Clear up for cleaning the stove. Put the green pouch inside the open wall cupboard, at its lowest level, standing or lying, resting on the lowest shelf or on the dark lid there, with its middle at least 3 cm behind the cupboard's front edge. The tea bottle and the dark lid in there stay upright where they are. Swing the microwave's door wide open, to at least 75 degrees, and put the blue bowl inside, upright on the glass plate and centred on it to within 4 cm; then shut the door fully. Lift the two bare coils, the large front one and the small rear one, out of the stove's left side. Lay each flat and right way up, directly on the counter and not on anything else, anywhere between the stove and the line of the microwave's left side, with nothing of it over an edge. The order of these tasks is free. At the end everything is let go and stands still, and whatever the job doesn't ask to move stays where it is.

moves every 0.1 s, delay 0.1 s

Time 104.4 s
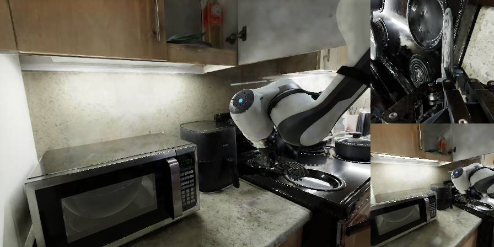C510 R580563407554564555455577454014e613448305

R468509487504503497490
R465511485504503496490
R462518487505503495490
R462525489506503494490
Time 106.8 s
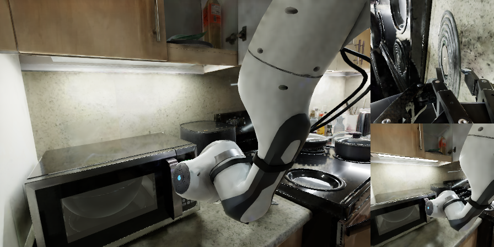C510 R551591400562550560464587465036e563472297

hold
hold
hold
R499507497
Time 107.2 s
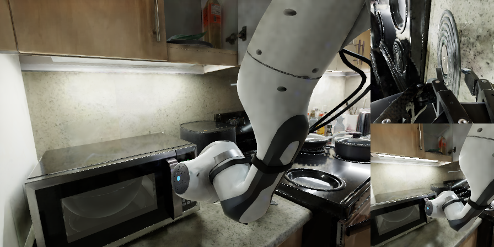C510 R550591400562550560464587465036e563472297

R497514495
R495522493
R494526494
R494528495
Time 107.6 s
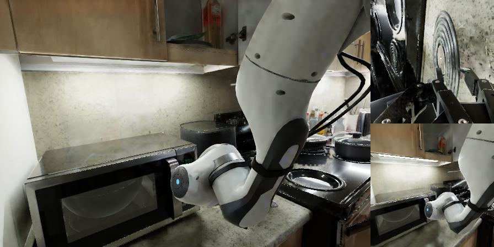C510 R549595398562551560463586465036e561474297

R494528497
R495525499
R496521500
R496517500
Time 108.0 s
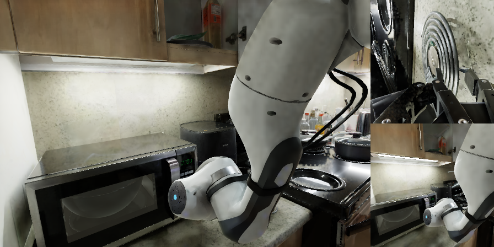C510 R547603396562551560464586465036e557479297

R496515500
R493510496
R490506493
R488503490
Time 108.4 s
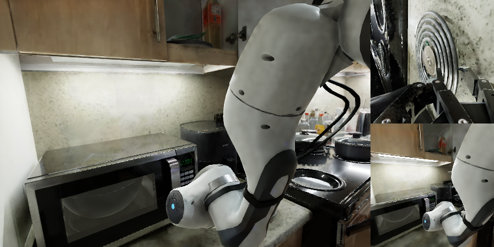C510 R545607395562551560464586464036e555482297

R489500490
R492498491
R496497493501500497500
R498497492501500497500
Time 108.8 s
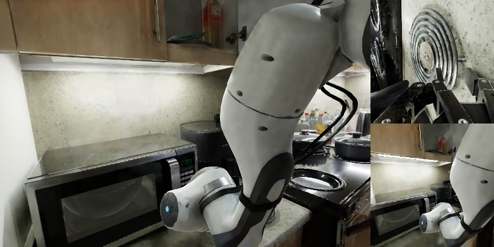C510 R541607393560552560462585464036e555482296

R498497491501501497500
R498497490501501497500
R497497490502501497500
R498497491502501496500
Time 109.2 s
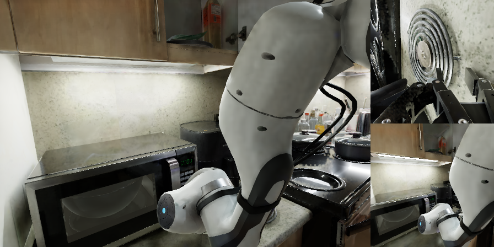C510 R539607391560553560462585463036e555482296

R500497493502501496500
R502497496502501497500
R504497497501500497500
R504498498501501497500
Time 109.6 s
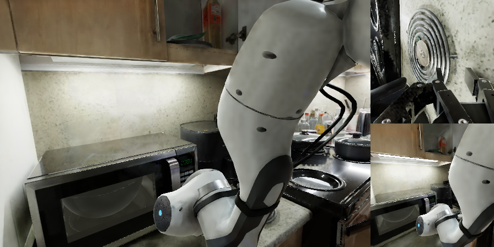C510 R539607390561552560463586464036e555483295

R504498498501500497500
R502499498
hold
hold
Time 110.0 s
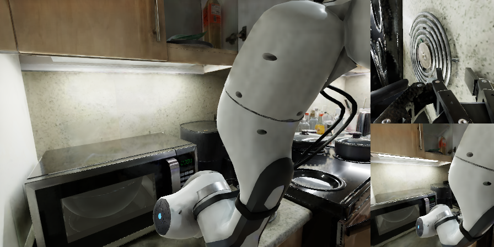C510 R540607389562550560465587465036e554483294

R500499502
R500498502
R500498502
hold
hold
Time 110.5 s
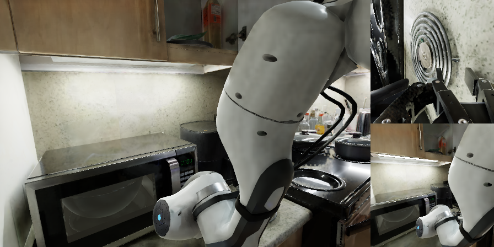C510 R540607389562550561465587465036e554483294

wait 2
R500477500
R501453500
R508439506497498502464
R516435510494497504464
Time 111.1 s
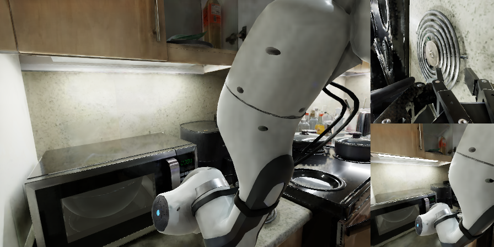C510 R539599391563548561465588467034e557479294

R530449516491495506467
R540464519490493507476
R543479520488492508486
R532492512490492508495
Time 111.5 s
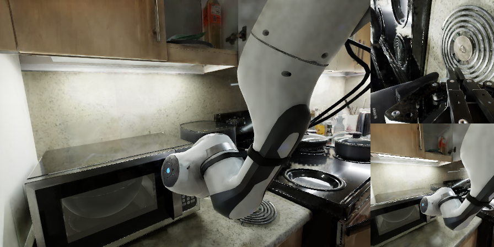C510 R547584400559553561464585461000e567468296

R530495512489492508500
R528494515489491509500
R531492519489490509500
R525493515490492509500
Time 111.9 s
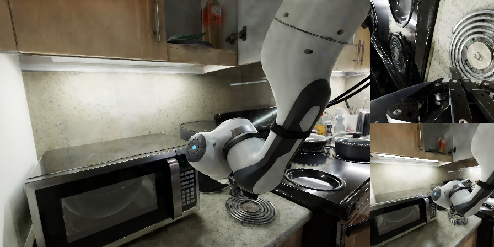C510 R556581406553560560462580453000e576461300

R527493515490492509500
R526492516490491510500
R529491520489490510500
R523493514491491509500
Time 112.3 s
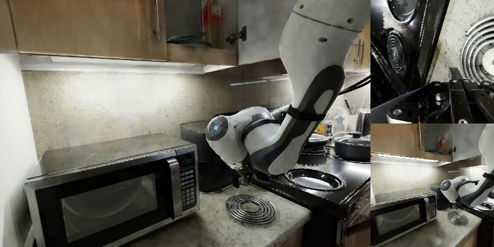C510 R565579414547567557460574445000e585457305

R523494516491491509500
R522496518491490509500
R524496523491490509500
R518498517493492507500
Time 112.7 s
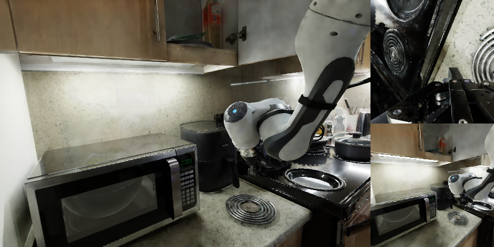C510 R573577422540574554460567438000e592454309

R518500519493492507500
R515502523493492508500
R517503530493492508500
R518506537494492507500
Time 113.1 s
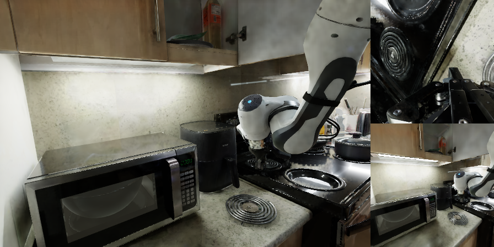C510 R581576429533580551460560431000e595455313

R516510542495492505500
R514514545496492504500
R506514535498494503500
R505516536498494502500
